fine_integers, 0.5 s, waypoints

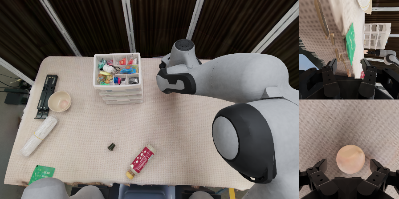R 586 -129 43, -1 0 -100, 66 -75 -1, 85. L 18 517 11, 80 -56 -23, 19 -14 97, 52. Camera 176 -26 847, 37 3 -93, 4 -100 -1
58611,-12875,4277,-29319,-11118,103,8496,1822,51704,1114,16501,8595,6806,5162

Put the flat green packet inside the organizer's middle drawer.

59635,-12892,3100,-29304,-11327,97,4900,5359,49123,465,16693,8708,6726,5200
